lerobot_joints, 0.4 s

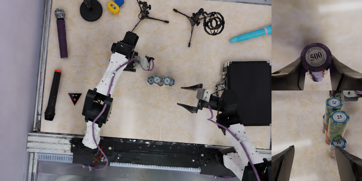R joints 15 77 31 25 -63 -18, 265 -82 145, 17 97 -16, 98 -18 -3, 66. L joints -18 128 105 -68 3 74, 405 206 30, -6 -4 -100, -100 4 6, 39. Camera 217 116 1281, 5 0 -100, 7 -100 0
{"right_j1.pos": 15.1, "right_j2.pos": 77.0, "right_j3.pos": 30.6, "right_j4.pos": 25.4, "right_j5.pos": -62.8, "right_j6.pos": -18.4, "right_grip.pos": 74, "left_j1.pos": -17.6, "left_j2.pos": 128.4, "left_j3.pos": 104.6, "left_j4.pos": -68.2, "left_j5.pos": 2.7, "left_j6.pos": 74.4, "left_grip.pos": 43}

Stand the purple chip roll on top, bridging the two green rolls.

{"right_j1.pos": 15.1, "right_j2.pos": 77.0, "right_j3.pos": 30.6, "right_j4.pos": 25.4, "right_j5.pos": -62.8, "right_j6.pos": -18.4, "right_grip.pos": 74, "left_j1.pos": -9.7, "left_j2.pos": 114.4, "left_j3.pos": 103.5, "left_j4.pos": -60.8, "left_j5.pos": 51.4, "left_j6.pos": 70.5, "left_grip.pos": 30}
